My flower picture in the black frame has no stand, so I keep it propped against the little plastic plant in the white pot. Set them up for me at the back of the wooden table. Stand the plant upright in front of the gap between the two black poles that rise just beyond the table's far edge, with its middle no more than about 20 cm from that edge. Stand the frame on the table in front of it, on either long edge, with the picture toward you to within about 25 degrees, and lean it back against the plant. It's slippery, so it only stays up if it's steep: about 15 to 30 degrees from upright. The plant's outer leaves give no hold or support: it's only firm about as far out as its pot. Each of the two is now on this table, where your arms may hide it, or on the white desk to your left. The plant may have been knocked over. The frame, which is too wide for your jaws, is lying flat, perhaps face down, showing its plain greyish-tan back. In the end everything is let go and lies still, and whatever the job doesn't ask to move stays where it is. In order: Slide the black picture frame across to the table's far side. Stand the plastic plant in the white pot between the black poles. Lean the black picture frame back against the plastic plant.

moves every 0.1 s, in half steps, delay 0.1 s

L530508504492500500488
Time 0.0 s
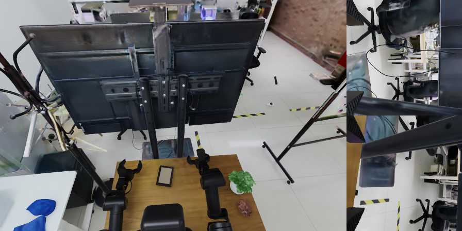C545 R535771424484558580598499520108e553762301 L416774416507526596600500493108e415770271

L558514507481502503488
L575504510482504501490e491496539
L573500512484502501483e486494544
L573508510481504505487
L575504512483506503491
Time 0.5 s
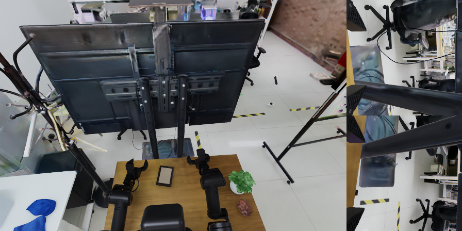C545 R535771424484558580598499520108e553762301 L430780418506542591600501493090e415770277

L573502514484504501484
L571510511482502501487e515488560
L571510511482502501490e513484561
L565510510481502505500
L573510512479504502500
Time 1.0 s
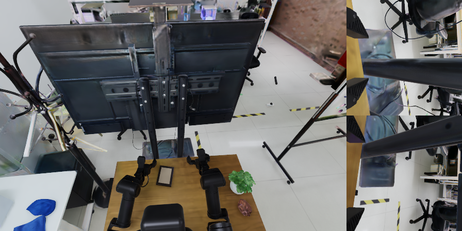C545 R535771424484558580598499520108e553762301 L447783420507557582600501491072e421767291

L575510512482504501500
L571510511482502501500e519470563
L570514509479502502500e499464567
L555512512483502505500
L533508510489502504500
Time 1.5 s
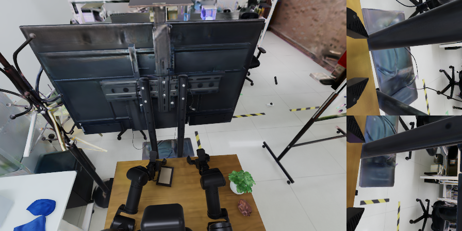C545 R535771424484558580598499520108e553762301 L466787422508571570599500489072e428760306

L533506506489502502500
L532506504489502502500
L529504506492502500500
L526504505494500501500
L520504504494500501500
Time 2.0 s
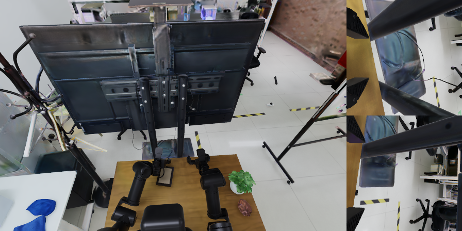C545 R535771424484558580598499520108e553762301 L474788423508577563599500487072e428754315

L518504503
L513502505496500501500
L516504503e492482521
L515502505496500501500
L507504503
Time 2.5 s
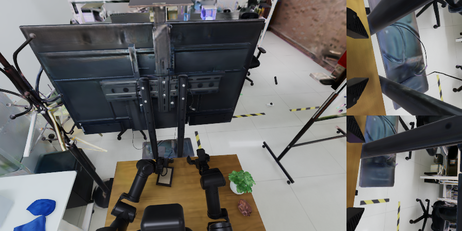C545 R535771424484558580598499520108e553762301 L478789423508580560599499487072e428751319

L508500501
Le490492508
Le489494506
L493500503
hold
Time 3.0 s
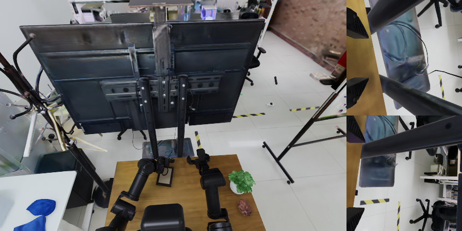C545 R535771424484558580598499520108e553762301 L480790423508581559599499487072e427749320

hold
hold
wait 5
L504524499
L507548497
L503566493
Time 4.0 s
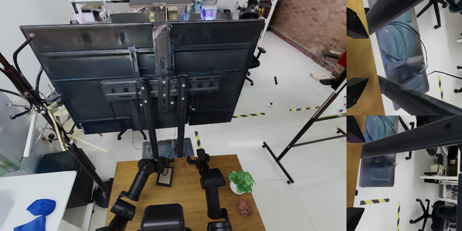C545 R535771424484558580598499520108e553762301 L480791424508580560599500487072e427749320

L501570492e474502497
L499550484e468502496
L494530477
L501508462500508502500
L504504446500516500500
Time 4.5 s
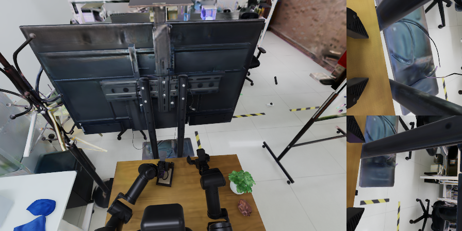C545 R535771424484558580598499520108e553762301 L479803421508581559599500487072e421751318

L504502438500524500500e441510477
L508506426498530500500e433504477
L506504424500532502500
L506502424500532500500
L502504423500532500500
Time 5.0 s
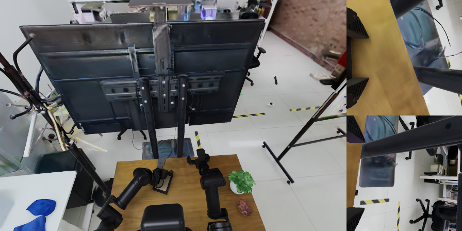C545 R535771424484558580598499520108e553762301 L480803405521581555594500465072e407753312

L498504424500532500500
L494504424500532500500
L490504425500530502500
L484504424500530502500
L482504423500532500500
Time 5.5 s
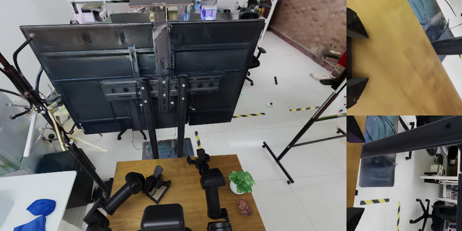C545 R535771424484558580598499520108e553762301 L477803387535580548580500441072e391749306

L477504426500532500500
L477504428498532502500
L470502433500530502500
L467498437500530500500
L463502436500532500500
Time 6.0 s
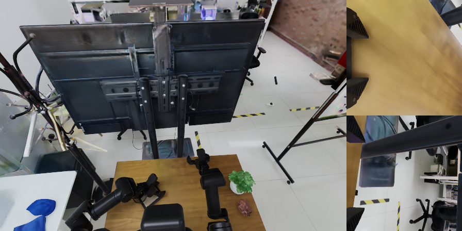C545 R535771424484558580598499520108e553762301 L471803370547581536561500421072e375740299

L459502439500530500500
L455502438500530502500
L454502442500530502500
L451502448498528502500
L448502451498526502500
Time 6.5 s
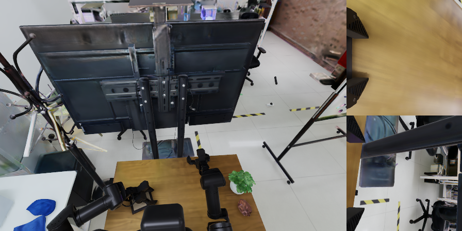C545 R535771424484558580598499520108e553762301 L459803356555580522537500407072e362727290

L443504457500526500500
L440504460500524500500
L433508465498520502500
L431508467498520502500
L430508472498518502500
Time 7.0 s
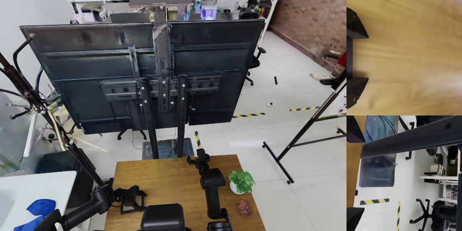C545 R535771424484558580598499520108e553762301 L443802346559580508513501401072e355716281

L429508476498514502500
L428508482498508502500
L425508486498506502500
L431508489
L443506491
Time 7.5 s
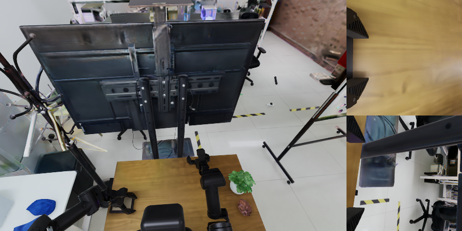C545 R535771424484558580598499520108e553762301 L427802342560580503504501400072e353710276

L453506491
L473506493
L477506494
L479504494
L476506496
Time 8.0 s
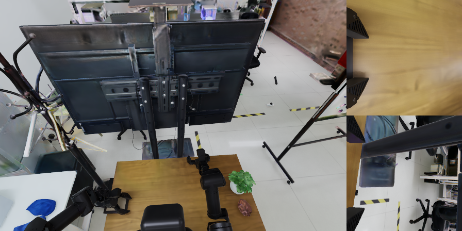C545 R535771424484558580598499520108e553762301 L418803342559580503504501400072e352708274

L481506494
L481504492
L481504492
L483506493
L483506493
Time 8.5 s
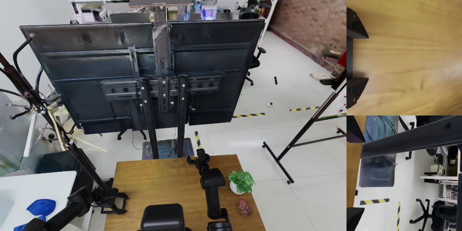C545 R535771424484558580598499520108e553762301 L414803342559580503504501400072e352707274

L489506494
L493506495
L499504494
L499504494
L499504494
L499504494
L499502496
